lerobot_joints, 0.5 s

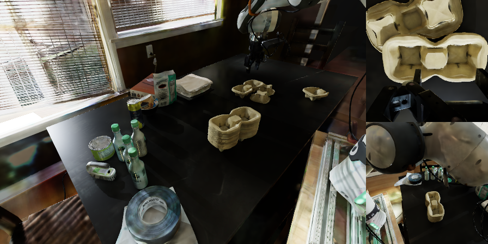R joints -30 53 -25 -75 23 123 -41, 497 -553 153, 0 -1 -100, 29 96 -1, 74. Camera 199 506 540, 50 -64 -58, -80 -59 -4
{"j1.pos": -29.9, "j2.pos": 52.8, "j3.pos": -25.3, "j4.pos": -75.5, "j5.pos": 23.4, "j6.pos": 123.5, "j7.pos": -41.3, "grip.pos": 84}

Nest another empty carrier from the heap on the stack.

{"j1.pos": -33.0, "j2.pos": 59.5, "j3.pos": -23.8, "j4.pos": -65.7, "j5.pos": 23.8, "j6.pos": 120.0, "j7.pos": -41.6, "grip.pos": 84}
